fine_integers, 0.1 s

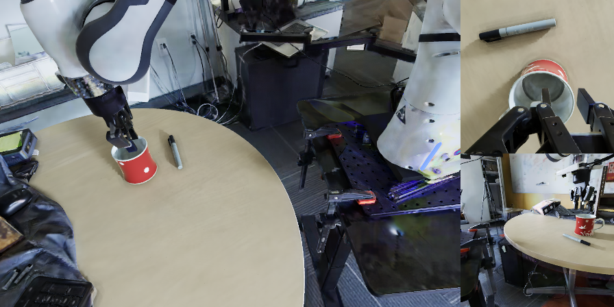R 652 -78 132, -5 -9 -99, -5 99 -9, 36. Camera 420 452 576, 1 -71 -71, -99 9 -10
65190,-7803,13195,782,-30835,1381,3566

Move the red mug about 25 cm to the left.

65416,-6876,13980,2525,-31066,2055,3554
